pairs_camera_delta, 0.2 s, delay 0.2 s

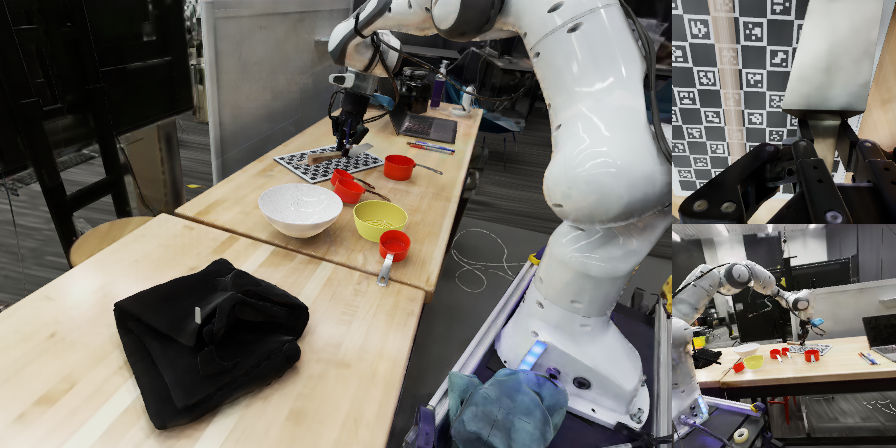R 18 -214 1131, -25 89 37, 65 44 -62, 25. Camera 469, 8 -85 -53

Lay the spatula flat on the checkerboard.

position x=-5 y=+8 z=+18 rotation rx=-0.9 ry=+0.5 rz=+2.1 grip=-25
